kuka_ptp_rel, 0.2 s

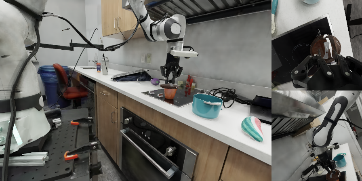R joints -1 29 13 -98 -9 126 -69, 656 113 101, -1 -1 -100, -100 9 1, 42. Camera 200 -465 233, 37 89 -26, 93 -37 5

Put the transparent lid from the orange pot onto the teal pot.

PTP_REL {A1 -0.01, A2 0.05, A3 -0.01, A4 0.02, A5 0.07, A6 0.00, A7 -0.15}
GRIP(41.6)
